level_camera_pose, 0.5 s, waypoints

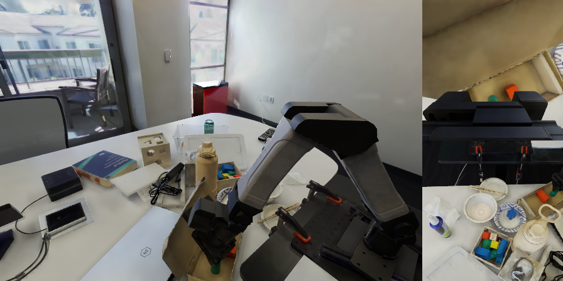R 30 582 360, -30 90 30, 69 -1 73, 30. Camera 637, 1 47 88, 100 -3 0
R507646340470590530569499573030

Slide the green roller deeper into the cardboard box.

R508646340470591530568499573021
